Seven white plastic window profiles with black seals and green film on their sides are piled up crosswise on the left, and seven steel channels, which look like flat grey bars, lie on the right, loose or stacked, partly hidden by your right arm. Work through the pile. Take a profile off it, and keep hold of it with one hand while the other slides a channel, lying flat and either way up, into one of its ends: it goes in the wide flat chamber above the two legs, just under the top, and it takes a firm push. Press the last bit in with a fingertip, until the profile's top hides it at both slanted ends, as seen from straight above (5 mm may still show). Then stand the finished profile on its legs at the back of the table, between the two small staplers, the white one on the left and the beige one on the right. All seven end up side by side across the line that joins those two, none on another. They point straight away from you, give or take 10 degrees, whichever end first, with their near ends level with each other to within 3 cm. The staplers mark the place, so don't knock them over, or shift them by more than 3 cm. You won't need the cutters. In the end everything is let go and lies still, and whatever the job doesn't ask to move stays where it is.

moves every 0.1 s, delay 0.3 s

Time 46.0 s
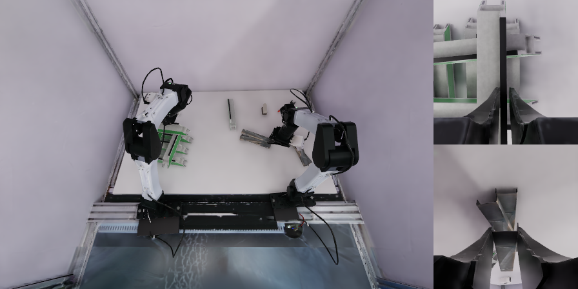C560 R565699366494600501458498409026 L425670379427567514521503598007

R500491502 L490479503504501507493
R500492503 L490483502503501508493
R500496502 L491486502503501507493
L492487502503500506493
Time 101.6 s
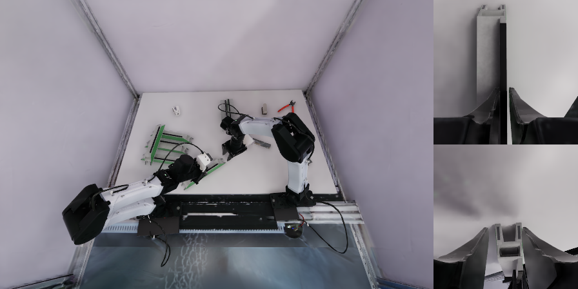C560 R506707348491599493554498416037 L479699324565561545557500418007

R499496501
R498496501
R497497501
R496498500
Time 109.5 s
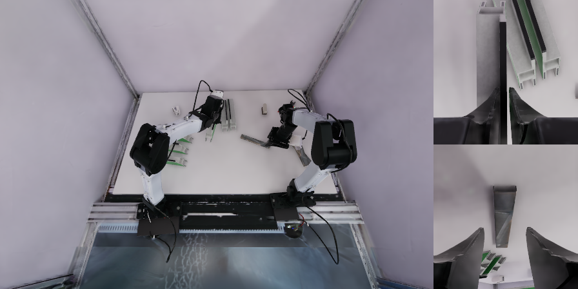C560 R563700366491600500463497407047 L493679399517560578598500479007

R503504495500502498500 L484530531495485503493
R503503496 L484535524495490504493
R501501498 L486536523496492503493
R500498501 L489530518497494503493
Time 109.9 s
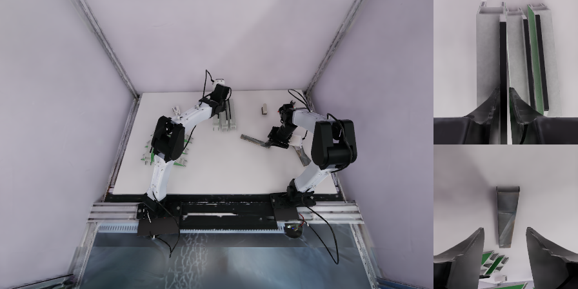C560 R563701367492600501461498408047 L495682417502560580600498499007

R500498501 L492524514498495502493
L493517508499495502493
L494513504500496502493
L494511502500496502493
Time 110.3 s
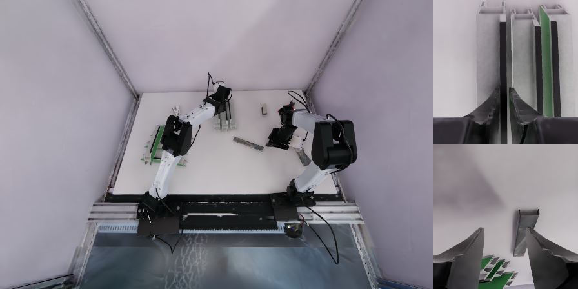C560 R564701366493600501460499408047 L495695424497563578600500503007

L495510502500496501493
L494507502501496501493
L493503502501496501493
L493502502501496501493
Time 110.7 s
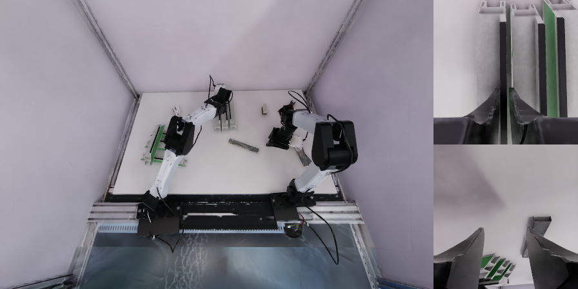C560 R564701366493600502460499408047 L495698425497563577600501503007

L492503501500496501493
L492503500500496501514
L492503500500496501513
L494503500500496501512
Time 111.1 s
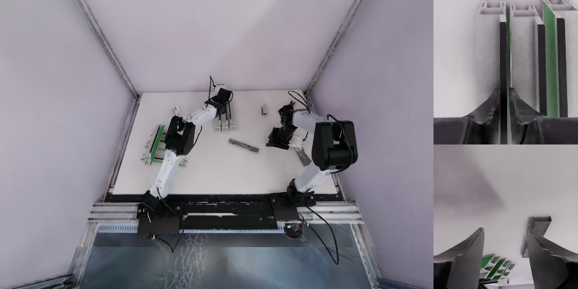C560 R564701366493600502460499408047 L495699426497563578600500503007

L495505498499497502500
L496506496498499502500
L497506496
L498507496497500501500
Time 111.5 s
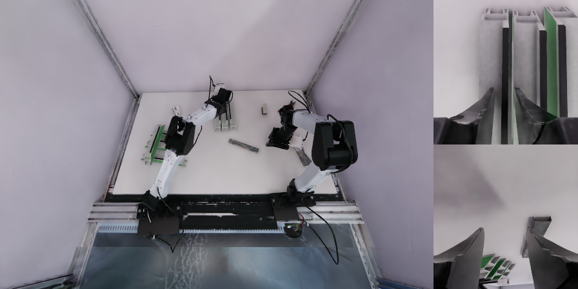C560 R564701366493600502460499408047 L494698427495561579600500507019

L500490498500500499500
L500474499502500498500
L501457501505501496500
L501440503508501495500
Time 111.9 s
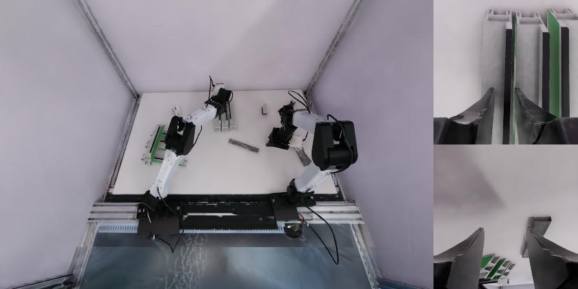C560 R564701366493600502460499408047 L494698427494561579600500508019

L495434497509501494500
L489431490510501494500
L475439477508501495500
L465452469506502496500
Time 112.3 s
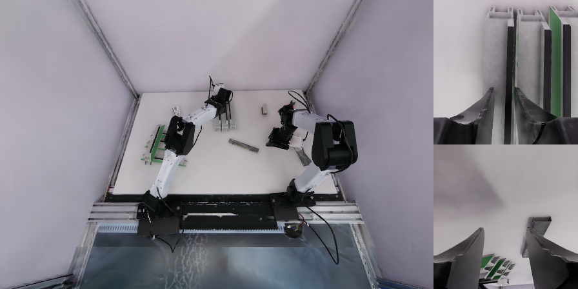C560 R564701366493600502460499408047 L494695426494561579600500508019

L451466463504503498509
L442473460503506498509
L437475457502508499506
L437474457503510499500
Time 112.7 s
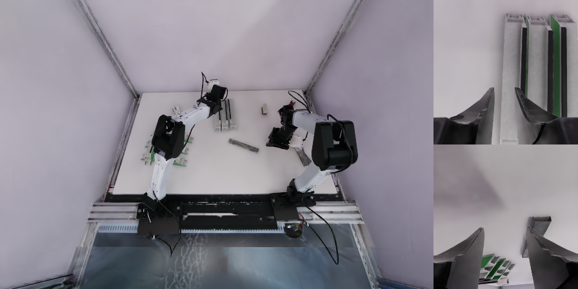C560 R564701366493600502460499408047 L486684418494558581600498509020

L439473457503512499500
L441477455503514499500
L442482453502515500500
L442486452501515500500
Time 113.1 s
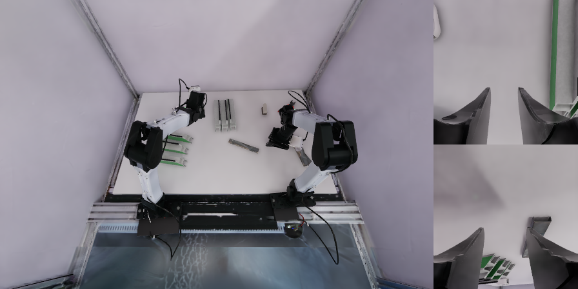C560 R564701366493600502460499408047 L463681403494561579600499509027

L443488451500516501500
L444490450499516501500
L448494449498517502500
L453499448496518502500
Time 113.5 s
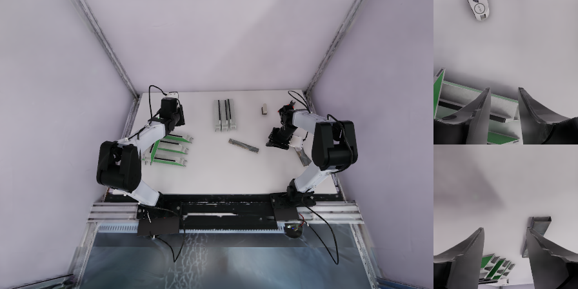C560 R564701366493600502460499408047 L436676387497561579600498506027

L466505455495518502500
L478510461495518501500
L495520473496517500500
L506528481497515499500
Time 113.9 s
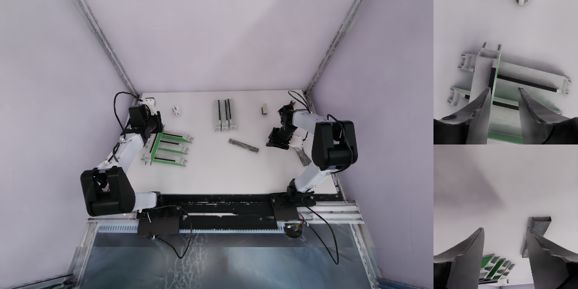C560 R564701366493600502460499408047 L417672376498561579600499503027

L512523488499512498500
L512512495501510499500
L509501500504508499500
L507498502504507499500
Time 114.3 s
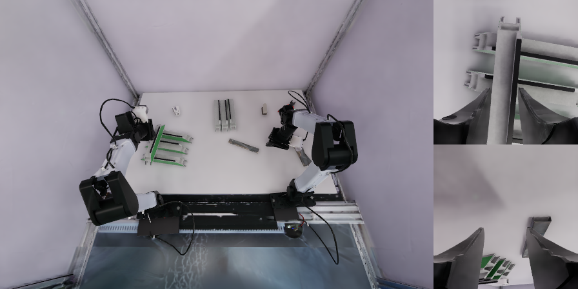C560 R564701366493600502460499408047 L411679367504567575600499495027

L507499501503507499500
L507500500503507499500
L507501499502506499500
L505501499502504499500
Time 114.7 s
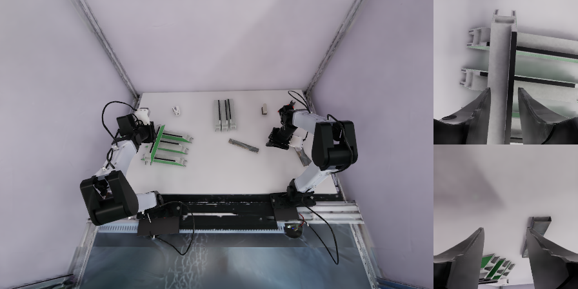C560 R564701366493600502460499408047 L411679367505566575600499494027

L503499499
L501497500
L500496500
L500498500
